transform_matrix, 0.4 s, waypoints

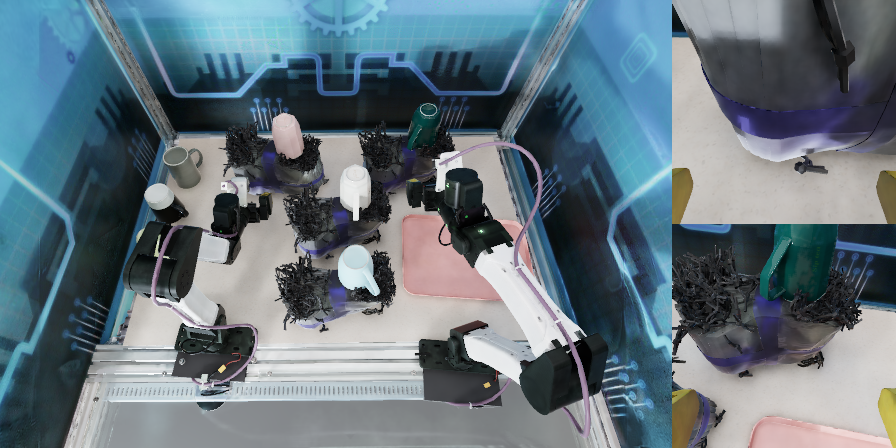R 344 -209 265, 89 11 -44, 16 -98 9, 93. L 391 282 85, 92 -1 -39, 2 -100 6, 93. Camera -197 -9 963, 50 3 -86, 7 -100 0
right matrix: 0.423 0.163 0.891 0.344 0.155 -0.982 0.106 -0.209 0.893 0.093 -0.441 0.265; gripper: 0.093
left matrix: 0.390 0.015 0.921 0.391 0.061 -0.998 -0.009 0.282 0.919 0.060 -0.391 0.085; gripper: 0.093

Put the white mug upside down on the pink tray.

right matrix: 0.626 0.335 0.704 0.287 0.274 -0.940 0.204 -0.065 0.730 0.065 -0.680 0.316
